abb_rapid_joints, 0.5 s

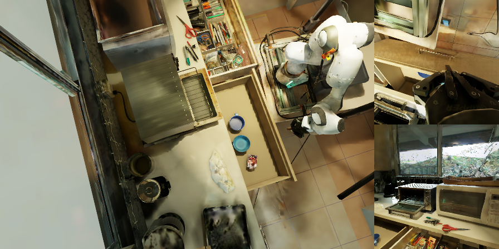R joints 68 -1 15 -150 -34 135 98, 108 378 235, 36 -18 -92, -17 95 -25, 1. Camera 796 507 1773, -3 -18 -98, -98 19 0
MoveAbsJ [68.4,-0.5,15.3,-149.5,-33.9,135.2,98.0], vmax, fine, tool0;
g_MoveTo 0.6;

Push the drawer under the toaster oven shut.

MoveAbsJ [69.0,10.7,14.7,-148.5,-44.6,139.6,113.0], vmax, fine, tool0;
g_MoveTo 0.0;
